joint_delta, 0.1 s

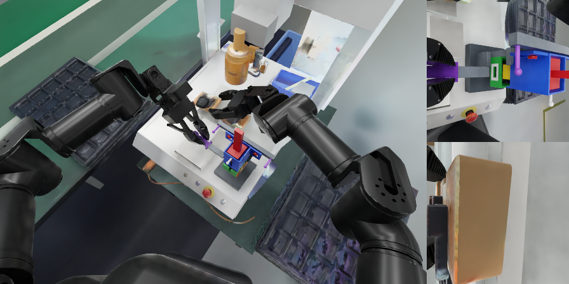R joints 102 -168 -91 -53 121 -18 -33, 611 107 63, 22 78 -59, -96 27 -1, 65. L joints 122 136 122 -83 23 6 -85, 450 105 95, -29 -70 -65, -92 39 0, 16. Camera 160 -9 711, 42 12 -90, 26 -96 0

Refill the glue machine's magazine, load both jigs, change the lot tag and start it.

R504494502510502504498488 L500500500500500500500484
